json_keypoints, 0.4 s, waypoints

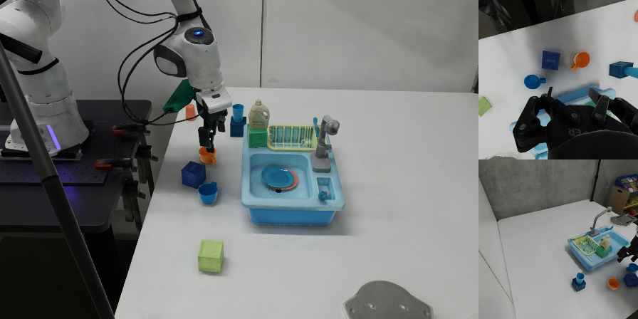R 446 11 134, 8 15 -99, 30 94 17, 88. Camera 536 -1041 846, -2 81 -59, 100 2 0
{"arm": {"points": [436.6, -7.2, 252.4, 429.2, -39.6, 125.2, 462.0, 61.4, 143.1]}}

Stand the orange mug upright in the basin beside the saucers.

{"arm": {"points": [407.7, 82.3, 209.4, 394.7, 33.2, 88.1, 424.1, 136.8, 90.8]}}
